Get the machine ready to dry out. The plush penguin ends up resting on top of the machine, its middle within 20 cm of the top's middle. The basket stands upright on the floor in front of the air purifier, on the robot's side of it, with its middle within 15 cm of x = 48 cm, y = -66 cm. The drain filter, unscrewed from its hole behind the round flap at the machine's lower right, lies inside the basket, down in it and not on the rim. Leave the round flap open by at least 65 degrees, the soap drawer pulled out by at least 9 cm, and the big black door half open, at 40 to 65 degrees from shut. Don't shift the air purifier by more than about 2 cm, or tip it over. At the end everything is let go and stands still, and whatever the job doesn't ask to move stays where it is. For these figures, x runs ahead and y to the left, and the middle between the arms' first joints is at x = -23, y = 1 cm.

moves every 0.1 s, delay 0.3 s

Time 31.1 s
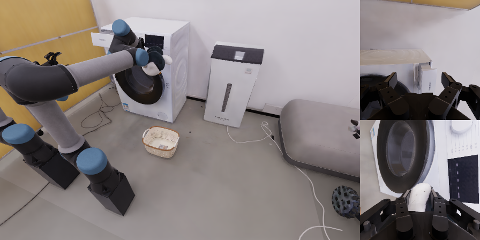C543 R437592508512567573530428562037 L296607525542486590494401487085

R459441479506478483490
R465451481506482486490
R472461485505486489490
R480472489504490492490
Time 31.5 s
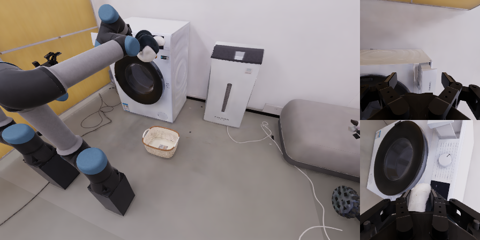C543 R425574504505562578501421562037 L296607525542486590494401487085

R487481493502494495490
R492488495501496497490
R495493497
R497496498
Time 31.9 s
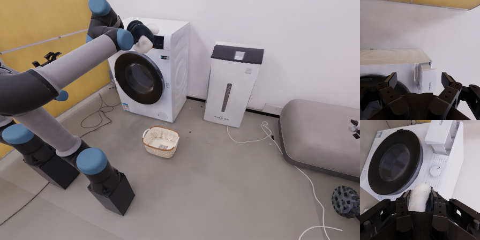C543 R418564500501558581486420558037 L296607525542486590494401487085

R498497499
R499497499
R499497499
R499498500
